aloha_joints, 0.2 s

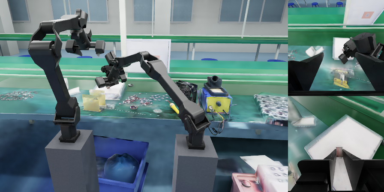R joints 44 147 129 -28 0 0, 469 209 60, 49 48 -73, 70 -72 0, 12. L joints 2 70 73 -45 0 1, 352 261 273, 74 3 -67, 3 -100 -1, 86. Camera -655 -105 462, 92 8 -38, 8 -100 0
[0.027, 1.227, 1.280, -0.782, -0.008, 0.011, 1.00, 0.773, 2.568, 2.245, -0.493, 0.004, 0.004, 0.14]

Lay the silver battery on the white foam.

[0.027, 1.227, 1.280, -0.782, -0.008, 0.011, 1.00, 0.773, 2.573, 2.244, -0.489, 0.005, 0.005, 0.00]
